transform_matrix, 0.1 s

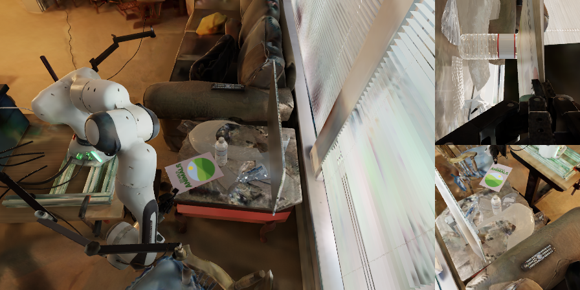R 344 -200 157, 56 83 -1, -1 2 100, 5. Camera 508 -715 1112, 2 63 -78, 100 -3 0
matrix: -0.830 -0.013 0.557 0.344 0.557 0.025 0.830 -0.200 -0.025 1.000 -0.013 0.157; gripper: 0.005

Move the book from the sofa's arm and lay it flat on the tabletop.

matrix: -0.805 0.021 0.592 0.342 0.593 0.022 0.805 -0.210 0.003 1.000 -0.030 0.082; gripper: 0.000
